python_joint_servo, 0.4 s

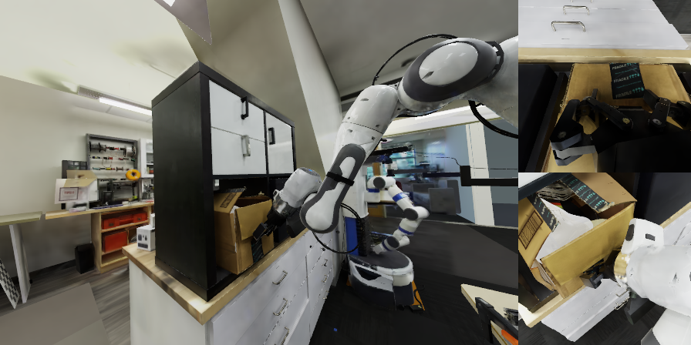R joints 3 32 -6 -116 -16 190 17, 746 4 127, 64 -1 -76, 2 100 0, 88. Camera 371 518 373, 58 -82 4, -81 -58 -5
arm.servo_j([0.055, 0.567, -0.099, -2.028, -0.271, 3.315, 0.299])
arm.gripper.move(0.088)

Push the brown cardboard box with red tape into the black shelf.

arm.servo_j([-0.024, 0.648, -0.011, -1.832, -0.288, 3.243, 0.275])
